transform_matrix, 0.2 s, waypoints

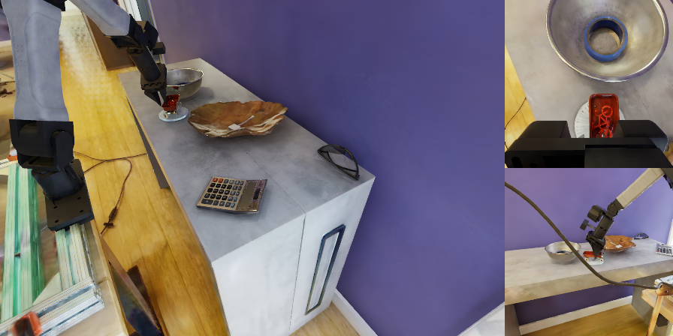R 308 333 55, 29 39 -87, 87 -49 7, 19. Camera 118 -530 433, 41 65 -64, 83 -56 -4
matrix: 0.404 0.868 0.290 0.308 0.776 -0.493 0.393 0.333 0.484 0.067 -0.872 0.055; gripper: 0.019

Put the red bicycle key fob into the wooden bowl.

matrix: 0.349 0.879 0.325 0.315 0.764 -0.468 0.445 0.339 0.543 0.093 -0.834 0.094; gripper: 0.054
